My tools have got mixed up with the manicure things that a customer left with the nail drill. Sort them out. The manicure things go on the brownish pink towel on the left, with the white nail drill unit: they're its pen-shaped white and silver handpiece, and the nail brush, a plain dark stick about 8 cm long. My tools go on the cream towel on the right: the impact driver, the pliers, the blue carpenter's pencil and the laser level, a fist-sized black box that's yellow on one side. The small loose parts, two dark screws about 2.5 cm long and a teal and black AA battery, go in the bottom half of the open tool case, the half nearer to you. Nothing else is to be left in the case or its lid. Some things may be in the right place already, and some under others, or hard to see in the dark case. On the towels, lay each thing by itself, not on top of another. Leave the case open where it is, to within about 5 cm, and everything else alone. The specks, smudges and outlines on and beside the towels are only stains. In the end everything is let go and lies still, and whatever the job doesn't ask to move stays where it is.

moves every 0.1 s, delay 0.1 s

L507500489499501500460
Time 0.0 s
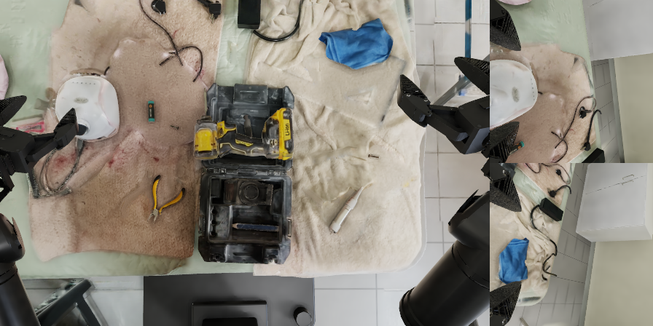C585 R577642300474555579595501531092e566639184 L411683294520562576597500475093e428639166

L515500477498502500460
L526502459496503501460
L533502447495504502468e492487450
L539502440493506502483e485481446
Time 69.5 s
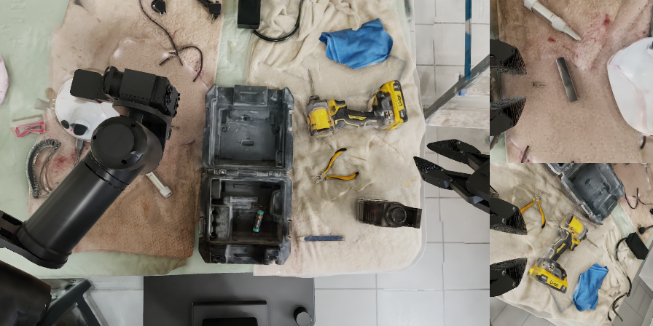C585 R591673266464582543577500564032e630559177 L465704285500600500522499598029e424629212

hold
L499510500
L498520500
L498526498
L500528496e503498505
L501525496e502496507
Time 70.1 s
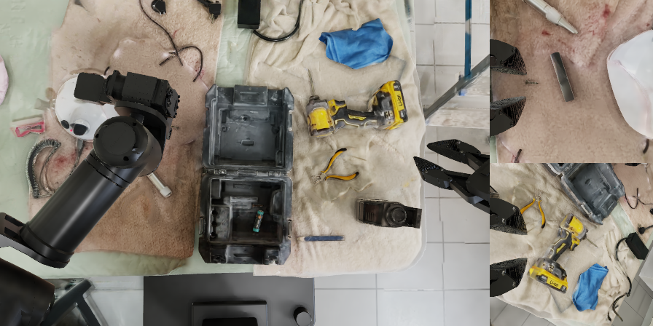C585 R591673266464582543577500564032e630559177 L465711286501600501522499598029e425629212

L497519499
L497513500
L500510499
L501505500499500500471
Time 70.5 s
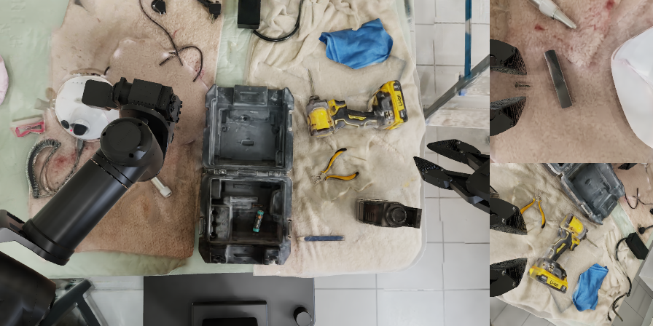C585 R591673266464582543577500564032e630559177 L464718285500600501522499598029e426628214

L501502499499500500471
L501502499500500500480
L501502498
L501502498
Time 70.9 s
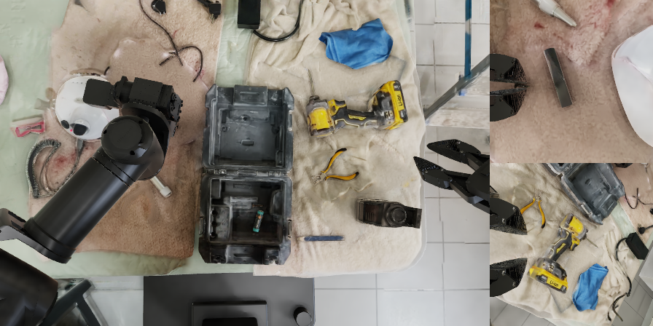C585 R591673266464582543577500564032e630559177 L465718286500600500522500598005e426628214

L500502498
L500493498
L500484498
L500476501e485492506
L500473503e484490508
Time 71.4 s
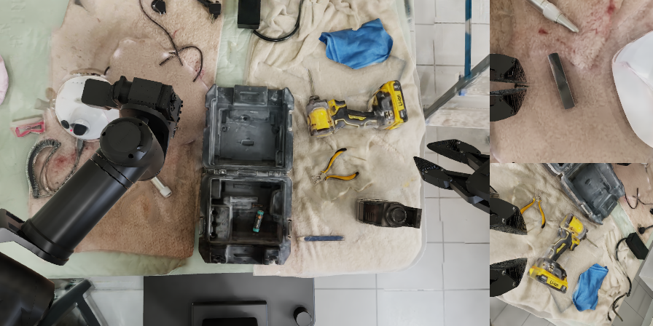C585 R591673266464582543577500564032e630559177 L465715284501600499521501598005e425628214

L498481505
L500492504
hold
hold
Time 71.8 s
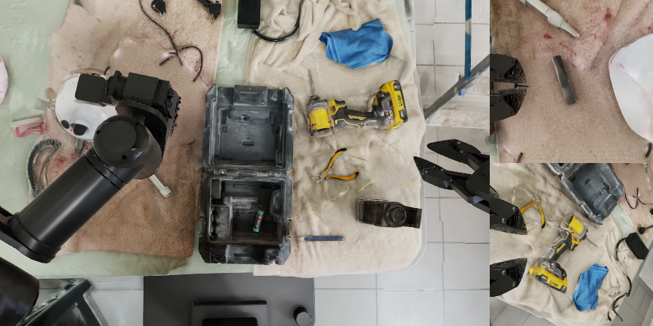C585 R591673266464582543577500564032e630559177 L465709285500600500522500598005e421626215

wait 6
L503489496
L506478493
L519475478
L529478463
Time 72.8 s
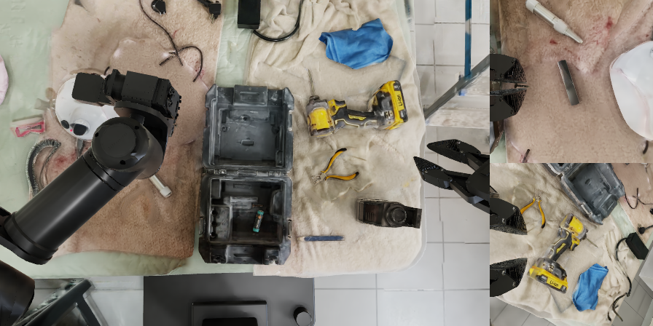C585 R591673266464582543577500564032e630559177 L466703283500600500521500598005e420625215

L541488450e495496504
L542494448e500493511
L542497447500503501496
L543500446500503501496
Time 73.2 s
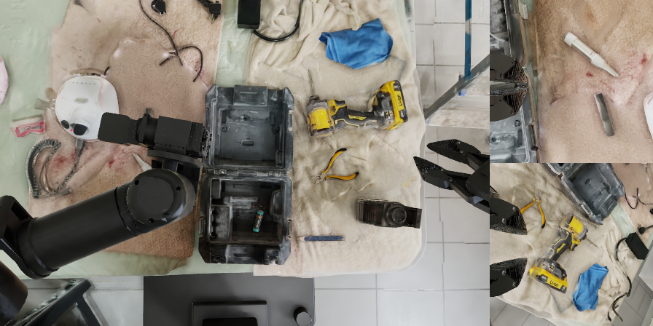C585 R591673266464582543577500564032e630559177 L481698264500600500520500598005e420625216

L545504446
L544506447
L539512451
L535516457
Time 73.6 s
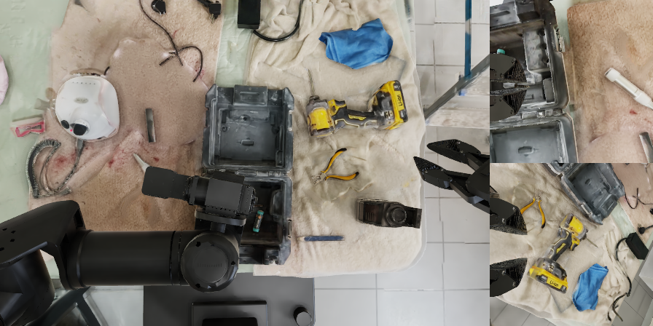C585 R591673266464582543577500564032e630559177 L498699243500600500521500598005e430626217

L525526466
L519531474e519513480
L509531485e510510482
L504527493
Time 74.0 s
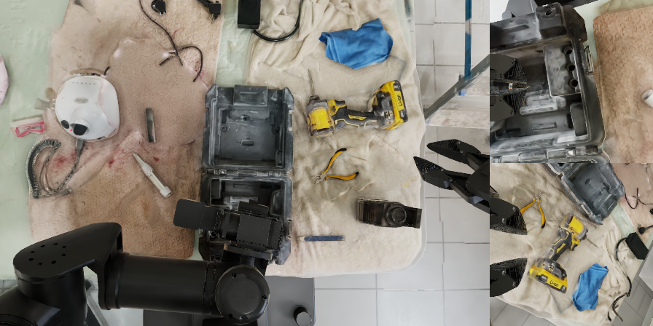C585 R591673266464582543577500564032e630559177 L507710231500600501522499597005e439631211

L500521497
L500515497
L501507499
L501503499
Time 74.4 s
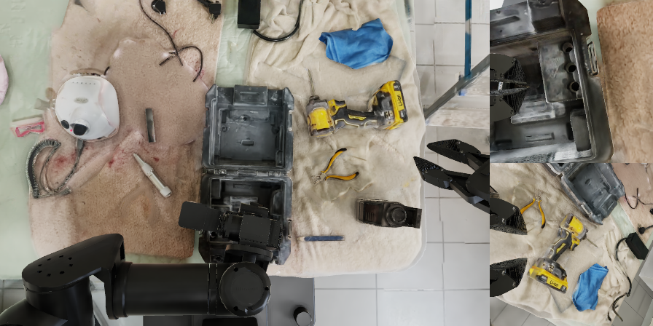C585 R591673266464582543577500564032e630559177 L508717230500600500522500598005e441634206

L502501499
hold
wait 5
L500500500500500500514
L500500500500500500511
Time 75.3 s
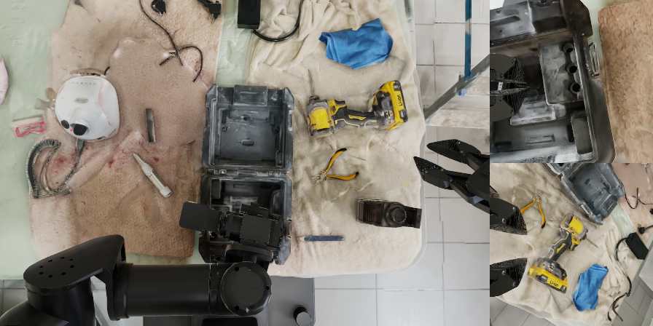C585 R591673266464582543577500564032e630559177 L508717230500600500522500598006e441634206

L500487501500500500508
L500474502
L495458519502505502500
L489450531503509505500
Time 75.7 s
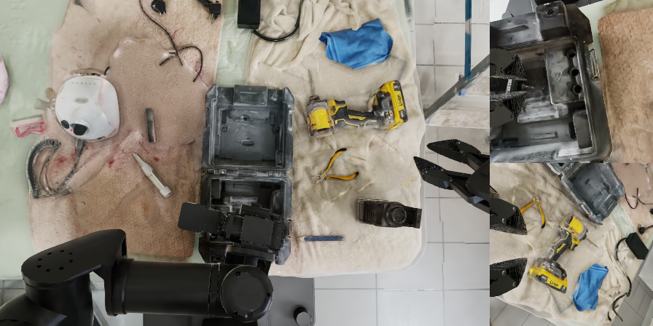C585 R591673266464582543577500564032e630559177 L508710230499600498523502597014e440630211

L476448542505511506500
L466450541505512507500
L453456539506513509500
L447462535506515509500
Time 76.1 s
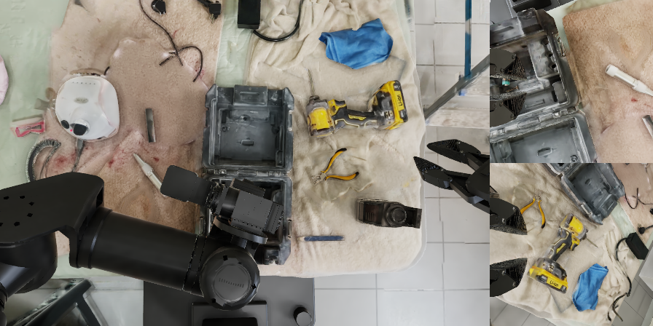C585 R591673266464582543577500564032e630559177 L497691244490599503537501593015e433613231

L438471527506517510500
L434476523507517510500
L430482518507517511500
L429486516507517510500e450453497
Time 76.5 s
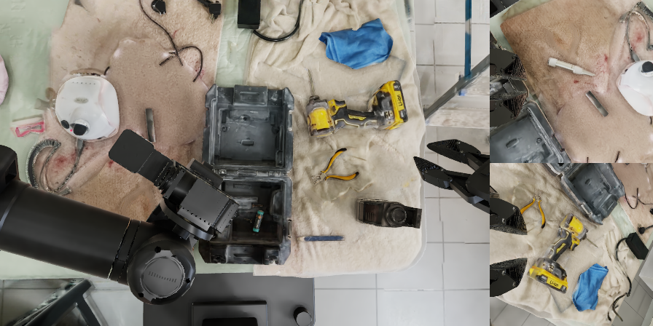C585 R591673266464582543577500564032e630559177 L473680254479596516559499581015e415595238

L428491513508517510500e450452490
L427491512509517510500
L425496508508516509500
L425497507507515508500
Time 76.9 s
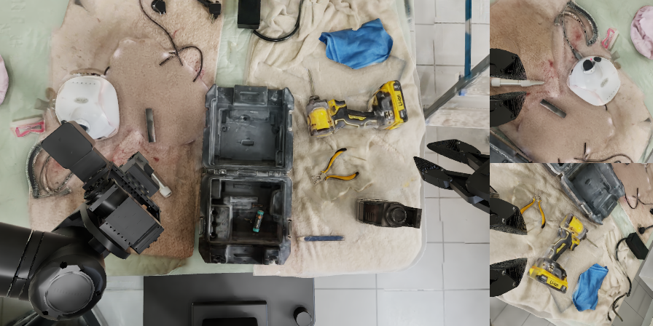C585 R591673266464582543577500564032e630559177 L446676261474590535579498562015e395579232

L427499505506512506500
L429499505506510505500
L443500503505506504500
L456500503503502503500e474500447
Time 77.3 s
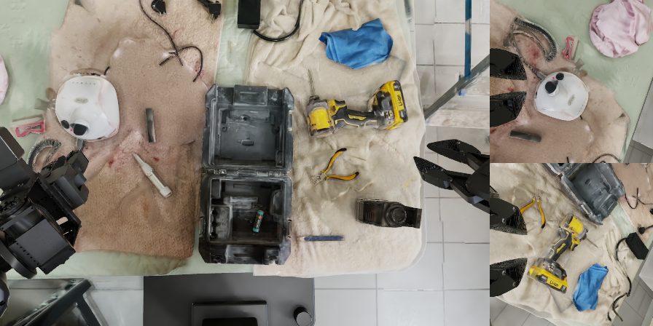C585 R591673266464582543577500564032e630559177 L420676264476584549589499545015e376569212

L478499502e485504467
L490497503
L500497503
L500498502
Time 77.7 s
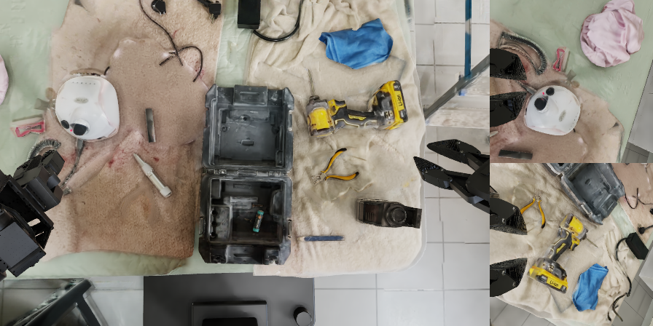C585 R591673266464582543577500564032e630559177 L412676265475583550590501544015e370569201

hold
hold
hold
hold
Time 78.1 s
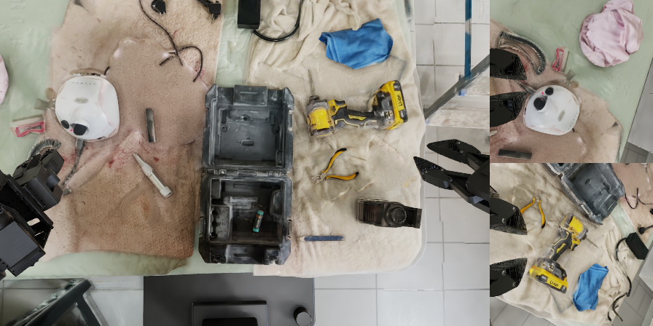C585 R591673266464582543577500564032e630559177 L411676265475583550590500544015e370569201

hold
hold
hold
hold
